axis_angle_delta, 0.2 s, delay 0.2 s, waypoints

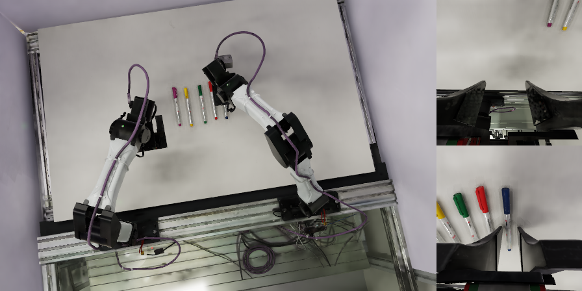R 412 -85 17, 34 2 -94, 0 -100 -2, 29. L 266 189 128, 18 1 -98, 1 -100 0, 83. Camera 15 5 1390, 17 -3 -99, -16 -99 0

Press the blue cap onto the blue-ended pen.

right position: -0.6 -0.9 5.2; rotation: 0.26 -0.96 0.13 3.0; gripper: 3.3
left rotation: 0.20 -0.67 0.71 0.5; gripper: 8.4
